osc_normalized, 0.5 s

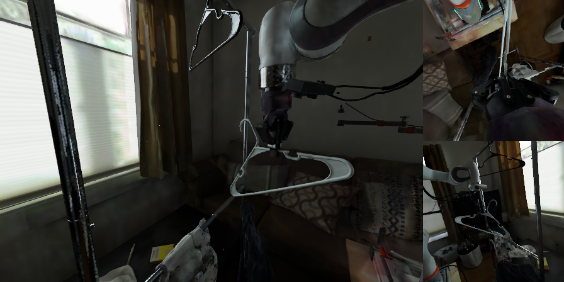R 375 68 692, -5 -2 -100, 36 93 -3, 7. Camera 260 510 802, 60 -78 -18, -80 -60 -1

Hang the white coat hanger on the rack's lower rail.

[-0.013, 0.133, -0.369, -0.005, -0.001, -0.067, 1.00]
